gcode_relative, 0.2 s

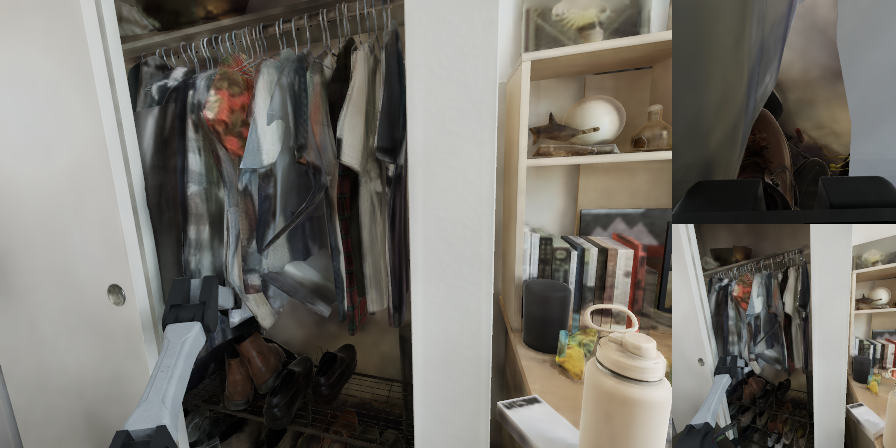R 530 397 -48, 70 30 -64, 65 -65 40, 7. Camera -111 -440 492, 79 59 -18, 59 -80 -6

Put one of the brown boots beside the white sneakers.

G91 G1 X-0.5 Y-0.4 Z1.1 A0.2 B0.1 C-0.2 S0.0
